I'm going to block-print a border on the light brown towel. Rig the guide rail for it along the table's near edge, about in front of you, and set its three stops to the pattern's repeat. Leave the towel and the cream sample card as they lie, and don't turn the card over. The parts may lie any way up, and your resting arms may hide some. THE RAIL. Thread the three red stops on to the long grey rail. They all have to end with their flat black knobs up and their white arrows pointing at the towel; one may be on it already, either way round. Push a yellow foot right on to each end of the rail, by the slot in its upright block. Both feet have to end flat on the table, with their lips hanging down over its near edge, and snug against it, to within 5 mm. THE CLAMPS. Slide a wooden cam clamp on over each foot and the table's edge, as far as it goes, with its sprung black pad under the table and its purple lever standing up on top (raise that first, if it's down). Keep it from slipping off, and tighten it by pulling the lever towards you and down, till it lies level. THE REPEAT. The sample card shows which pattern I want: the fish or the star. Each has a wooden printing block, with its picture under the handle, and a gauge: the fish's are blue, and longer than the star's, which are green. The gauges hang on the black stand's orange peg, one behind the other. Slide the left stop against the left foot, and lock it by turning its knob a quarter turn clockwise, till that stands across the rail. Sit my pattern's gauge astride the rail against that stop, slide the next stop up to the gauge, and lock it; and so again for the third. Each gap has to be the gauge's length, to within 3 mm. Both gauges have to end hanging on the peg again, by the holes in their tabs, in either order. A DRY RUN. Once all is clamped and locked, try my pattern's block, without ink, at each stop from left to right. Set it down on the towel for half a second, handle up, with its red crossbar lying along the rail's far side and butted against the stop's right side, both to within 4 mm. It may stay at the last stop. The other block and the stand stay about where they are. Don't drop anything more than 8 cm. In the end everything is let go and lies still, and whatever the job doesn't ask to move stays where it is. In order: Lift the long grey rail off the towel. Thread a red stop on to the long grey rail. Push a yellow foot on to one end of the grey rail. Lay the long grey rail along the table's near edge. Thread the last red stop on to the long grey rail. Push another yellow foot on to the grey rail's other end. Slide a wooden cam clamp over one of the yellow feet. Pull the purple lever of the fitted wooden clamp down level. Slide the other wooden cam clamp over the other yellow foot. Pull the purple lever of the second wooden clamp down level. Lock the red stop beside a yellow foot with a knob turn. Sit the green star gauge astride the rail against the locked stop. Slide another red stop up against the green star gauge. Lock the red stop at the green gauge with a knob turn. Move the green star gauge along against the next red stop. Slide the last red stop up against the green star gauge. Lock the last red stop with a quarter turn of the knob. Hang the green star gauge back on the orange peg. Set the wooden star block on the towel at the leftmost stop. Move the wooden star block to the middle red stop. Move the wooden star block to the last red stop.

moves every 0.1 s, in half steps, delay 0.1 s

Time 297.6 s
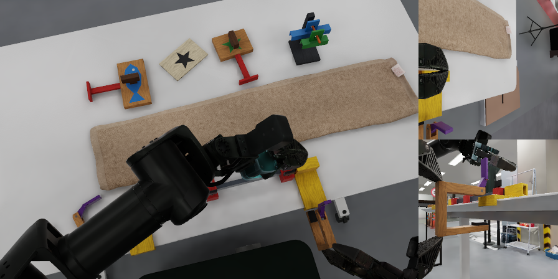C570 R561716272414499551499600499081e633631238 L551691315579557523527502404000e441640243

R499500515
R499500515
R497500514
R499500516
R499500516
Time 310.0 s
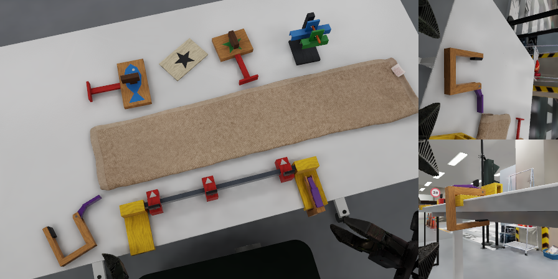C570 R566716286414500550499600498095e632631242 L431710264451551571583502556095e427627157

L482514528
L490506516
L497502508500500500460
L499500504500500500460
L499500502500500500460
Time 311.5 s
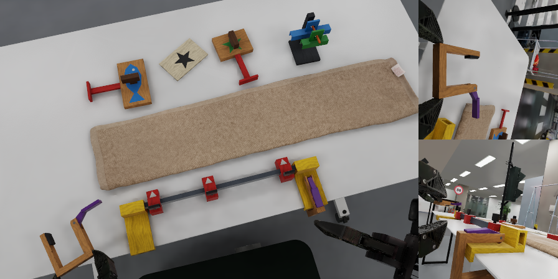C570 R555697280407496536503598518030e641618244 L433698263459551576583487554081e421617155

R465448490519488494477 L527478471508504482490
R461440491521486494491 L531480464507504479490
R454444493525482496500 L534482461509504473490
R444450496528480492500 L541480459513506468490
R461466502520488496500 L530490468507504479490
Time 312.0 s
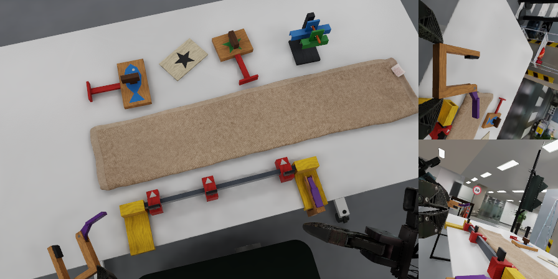C570 R546687277403497524505594533000e644612246 L439693257470551581581469550081e419610152

R461472504520486496500e500500500 L530498468505504479490
R448478499526480492500 L539490473512506470490
R433472505532478492500 L543494466514508465490
R431476504532478494500 L545498467514508465490
R430480508534478494500 L542502470513506467490e507494492
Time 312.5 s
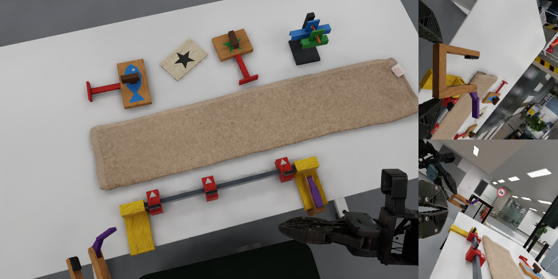C570 R534681276400501507505585553000e644611248 L448689251487546588572444540081e418605151

R431484511534478492500 L542502474514506465490e510498491
R431486511532478492500 L539506477514504465490
R430488513532476494500 L539510479514506465490
R428492514532476494500 L539514486514506465490
R429494516534478492500 L537518489514506465490
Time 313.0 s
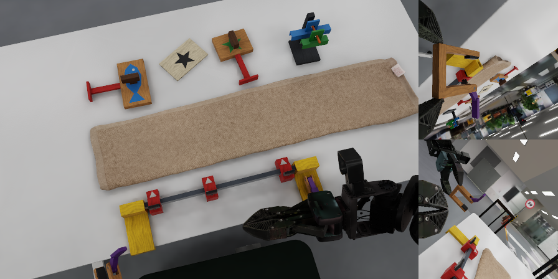C570 R515679276402510485495565576000e638618255 L460690244508533594549417526081e420606150

R429496516534478492500 L535528495516506465490
R427498516532478494500 L534538501515506467490
R426500519532478494500e446540537 L528550510515504469490
R428504520532478492500 L525560515514504471490
R428504525530478493500 L519566519513504475490
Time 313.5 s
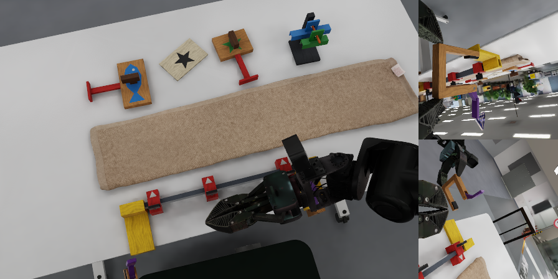C570 R498682279408525470483543589000e627626264 L469699243521516596522403512081e426617151

R430506525530478493500 L518566523512504477490
R431512523530478493500 L517566525511504479490
R431512523528478492500 L518566523511502479490
R434516528525480494500 L511540516506502487490
R435516531525480494500 L505514510
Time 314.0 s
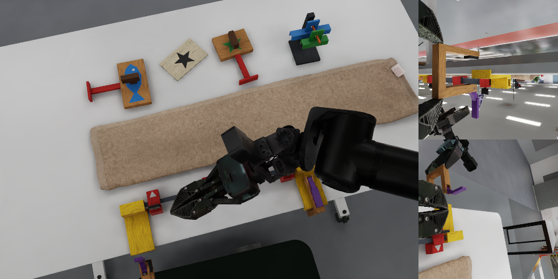C570 R483685284416539462469523592000e611631275 L473714246525503597503400502081e436634158

R442520529523482493500
R451514526521486494500e435506523
R461512521516488495500e449506514
R477504513509494499500
R481502513506496500500
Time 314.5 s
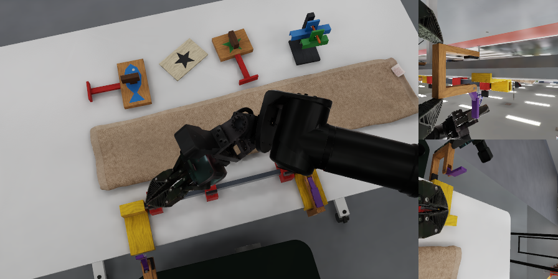C570 R469689290424551459456507590000e594632282 L473716248526502597501400502081e437636159

R483508513507494498500
R478504509509494499500
R482502509507496498500
R487504508505496497500
R487504508505496497500
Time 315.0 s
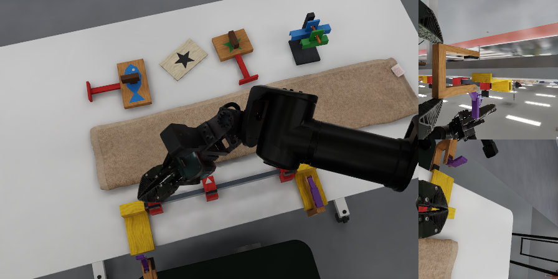C570 R465691292427554459453503588000e589632284 L473716248526502597501400502081e437636159

R487504508506496500500
R487502506506494500500
R492502504
R495498503
hold
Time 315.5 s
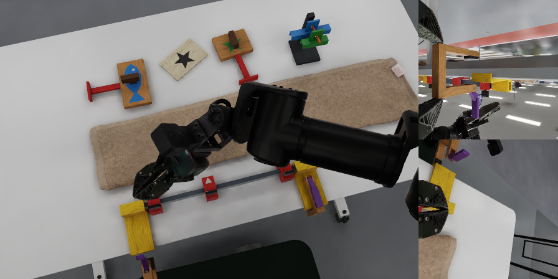C570 R463692294429557459450500587000e584631285 L473716248526502597501400502081e437636160

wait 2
L496502505
L491502508501502498490
L490502509
L490502511
L494500513
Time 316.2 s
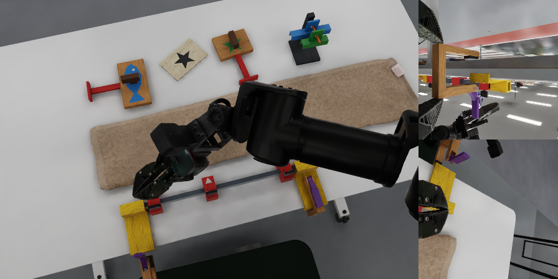C570 R463692294429557459450500587000e584631285 L473716249527501596500400501081e436636160

L494500513
L493500515
L494500517
L495500515
L496500513
